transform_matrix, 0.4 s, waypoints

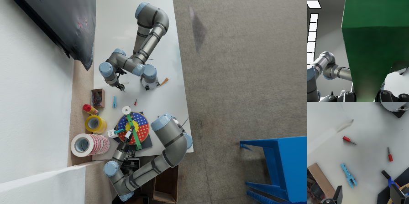R 286 -260 270, -1 0 -100, -63 77 1, 74. L 294 74 314, -74 -67 -9, 7 5 -100, 27. Camera 219 244 1429, -11 -24 -96, -91 42 0
right matrix: -0.774 -0.634 -0.006 0.286 -0.634 0.774 0.004 -0.260 0.002 0.007 -1.000 0.270; gripper: 0.074
left matrix: -0.670 0.074 -0.738 0.294 0.742 0.052 -0.668 0.074 -0.010 -0.996 -0.090 0.314; gripper: 0.027

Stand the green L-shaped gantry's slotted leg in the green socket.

right matrix: -0.777 -0.629 0.001 0.286 -0.629 0.777 0.010 -0.260 -0.007 0.007 -1.000 0.270
left matrix: -0.624 0.015 -0.781 0.309 0.781 0.000 -0.624 0.082 -0.010 -1.000 -0.012 0.309; gripper: 0.001
